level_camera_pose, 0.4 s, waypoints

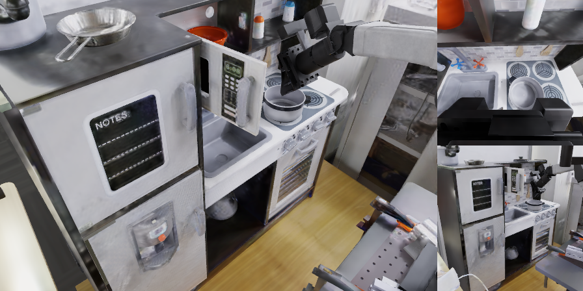R 190 471 761, -46 69 56, 78 0 63, 32. Camera 596, 0 66 75, 100 0 0
R548618440454569556578500563032

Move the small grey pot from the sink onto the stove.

R549615438454569556578500563031
